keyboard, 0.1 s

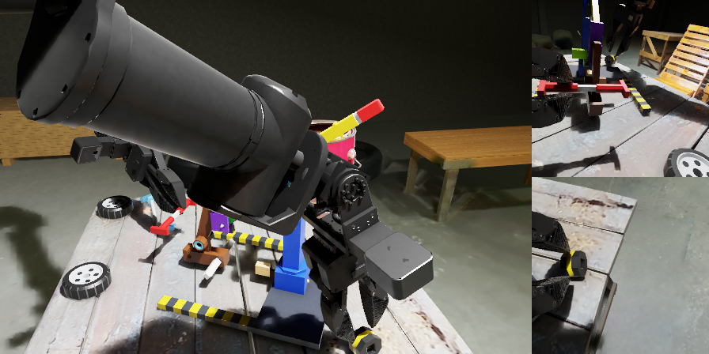R 132 412 407, 27 96 9, -86 29 -42, 29. L -167 373 678, 61 43 -66, -44 88 16, 12. Camera 467, 0 41 91, 100 0 0

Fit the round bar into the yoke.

L> d4 f3 s4 x12
